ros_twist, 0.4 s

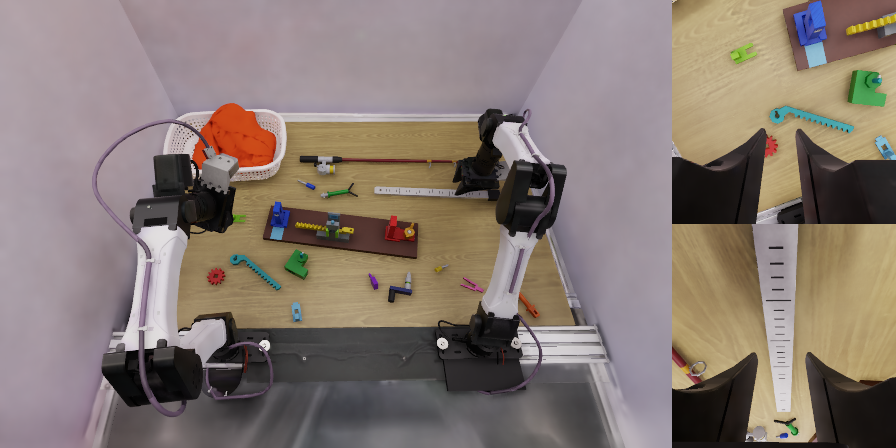R 441 -327 48, 0 -2 -100, -100 6 0, 41. L 249 292 212, 60 -25 -76, -39 -92 0, 27. Camera -183 49 938, 49 -1 -87, -1 -100 1

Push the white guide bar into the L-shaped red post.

right_twist: {linear: {x: 0.000, y: 0.009, z: -0.031}, angular: {x: 0.00, y: 0.00, z: 0.00}}
right_gripper: {position: 0.043}
left_twist: {linear: {x: 0.000, y: 0.000, z: 0.000}, angular: {x: 0.00, y: 0.00, z: 0.00}}
left_gripper: {position: 0.027}
